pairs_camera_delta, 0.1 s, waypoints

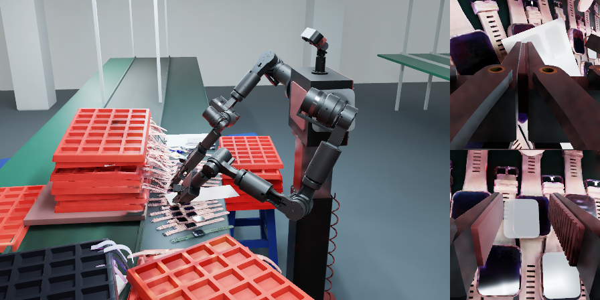R -229 144 2007, -61 68 40, 8 -45 89, 41. L -202 208 1828, -42 39 82, 11 -87 48, 0. Camera 855, 0 -94 -34

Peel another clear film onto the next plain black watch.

R: position x=+0 y=-2 z=+4 rotation rx=-0.6 ry=+0.1 rz=+0.1 grip=+1 | L: position x=+0 y=+0 z=+0 rotation rx=-0.1 ry=+0.5 rz=-0.4
